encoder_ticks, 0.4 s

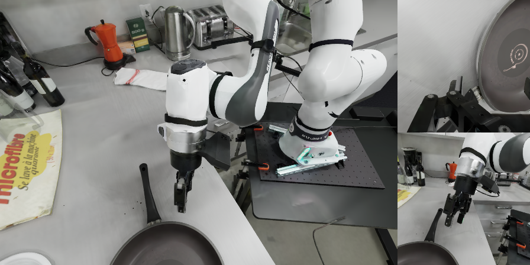R joints -61 38 85 -144 -39 154 58, 411 307 577, 2 42 -91, 7 90 42, 78. Camera 360 507 1100, 5 -64 -77, -100 -7 0
1351,2485,3016,406,1606,3799,2708,78

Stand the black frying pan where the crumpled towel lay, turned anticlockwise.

1356,2462,3015,405,1608,3807,2714,78
